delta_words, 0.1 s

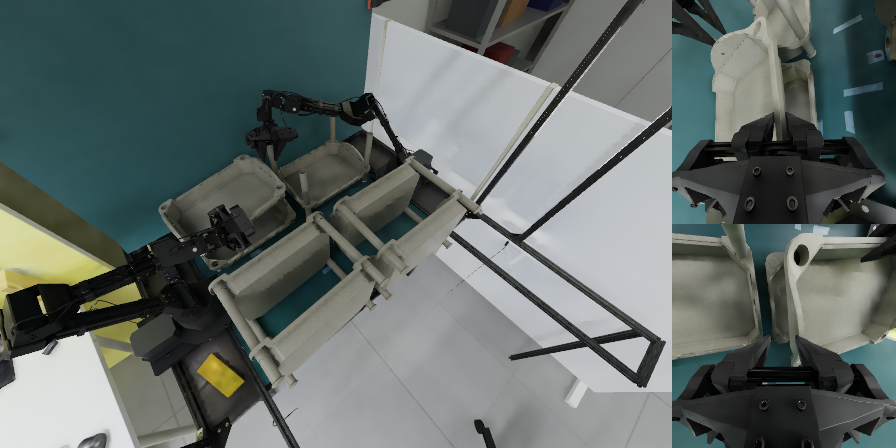R -243 622 709, -16 96 -24, -74 -28 -61, 40. L -304 689 476, 22 60 77, 52 59 -61, 18. Camera 867, 0 83 56, 100 0 0

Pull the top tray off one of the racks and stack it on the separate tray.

R right 4 up 8 near 8 ccw 1 tipleft 1 open 2 L right 2 down 3 near 1 tipnear 1 cw 1 tipleft 1 close 18
